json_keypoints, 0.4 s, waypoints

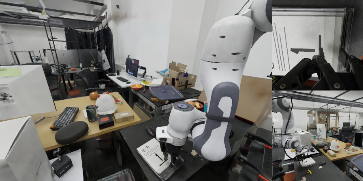R 440 199 62, 9 -1 -100, -99 8 -9, 35. Camera 241 588 615, 72 -60 -36, -64 -77 0
{"arm": {"points": [429.6, 200.4, 181.5, 467.6, 197.2, 64.5, 413.3, 201.3, 59.5]}}

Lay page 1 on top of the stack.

{"arm": {"points": [428.4, 199.2, 203.0, 486.0, 194.2, 87.7, 392.1, 201.4, 79.3]}}
